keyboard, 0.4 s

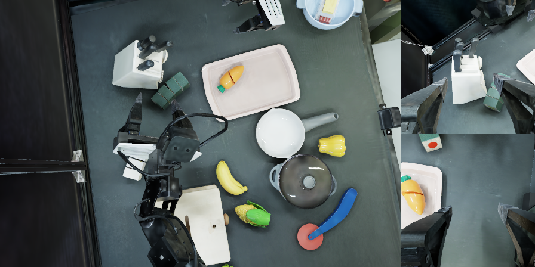R 68 673 328, -59 79 -17, -35 -6 94, 60. L -82 591 119, -4 28 96, 89 45 -10, 60. Camera 776, 0 99 10, 100 0 0

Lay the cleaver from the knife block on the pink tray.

R> w2 L> a6 f1 w7 e1 j1
